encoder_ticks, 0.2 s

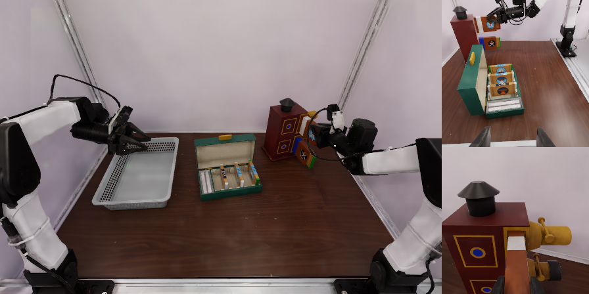R joints -1 96 47 44 -19 -2, 484 -353 216, 95 31 -9, 31 -95 1, 21. L joints 1 103 89 -77 73 91, 332 243 260, 1 -96 -29, -100 -1 0, 42. Camera -176 10 659, 77 0 -63, 0 -100 0
2037,3141,2578,2544,1832,2022,21,2058,3218,3066,1170,2880,3078,42

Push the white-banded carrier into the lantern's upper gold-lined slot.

2043,3158,2597,2539,1843,2032,0,2058,3218,3066,1170,2880,3078,42
